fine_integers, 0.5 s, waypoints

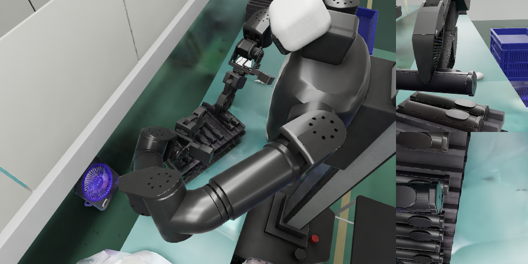R 273 -44 213, 16 61 -78, 26 73 63, 26. L 312 14 249, -15 -92 -36, 5 36 -93, 40. Camera 94 573 1024, 23 -51 -83, -92 -39 -1
27285,-4432,21285,4670,28694,10242,2607,31179,1427,24872,-1956,-25093,17194,4032

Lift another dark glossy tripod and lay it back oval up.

26973,-4149,20084,5815,29787,6711,1190,31557,2706,24799,-1936,-25394,16866,4086
